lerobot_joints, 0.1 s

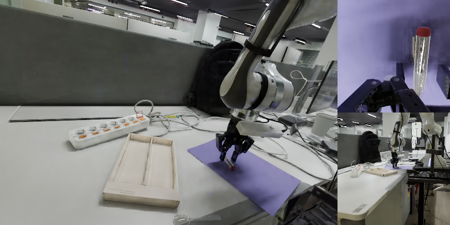R joints -21 24 0 -146 5 170 -8, 402 -163 19, -2 1 -100, 33 95 0, 43. Camera 67 318 359, 80 -47 -36, -44 -88 17
{"j1.pos": -20.9, "j2.pos": 24.2, "j3.pos": -0.1, "j4.pos": -146.1, "j5.pos": 5.3, "j6.pos": 169.6, "j7.pos": -7.7, "grip.pos": 49}

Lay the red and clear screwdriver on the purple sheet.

{"j1.pos": -20.4, "j2.pos": 20.0, "j3.pos": -0.7, "j4.pos": -147.3, "j5.pos": 4.9, "j6.pos": 166.5, "j7.pos": -7.3, "grip.pos": 96}
